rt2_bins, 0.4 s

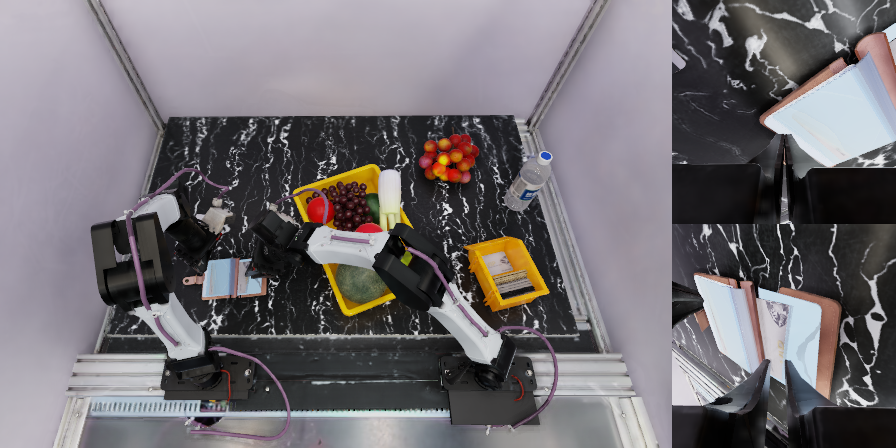R 238 233 29, 21 61 -77, 0 -78 -62, 10. L 253 361 15, 0 -18 -98, -54 -83 15, 0. Camera -172 14 963, 50 1 -86, 0 -100 -1

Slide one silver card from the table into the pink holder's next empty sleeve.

0 128 128 128 129 128 128 225 128 128 128 128 128 128 255
